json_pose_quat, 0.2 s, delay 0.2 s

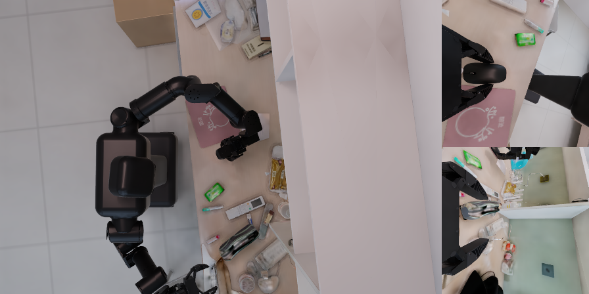R 367 -448 208, 90 36 -24, 37 -93 -3, 94. L 408 104 72, -39 -20 -90, -45 89 0, 58. Camera 415 65 2001, -2 3 -100, 100 1 -2
{"right": {"position": [0.367, -0.448, 0.208], "rotation": [0.126, -0.776, -0.139, -0.602], "gripper": 0.094}, "left": {"position": [0.408, 0.104, 0.072], "rotation": [0.219, 0.227, -0.947, 0.051], "gripper": 0.058}}

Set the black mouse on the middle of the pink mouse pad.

{"left": {"position": [0.406, 0.112, 0.079], "rotation": [0.224, 0.158, -0.961, 0.039], "gripper": 0.045}}
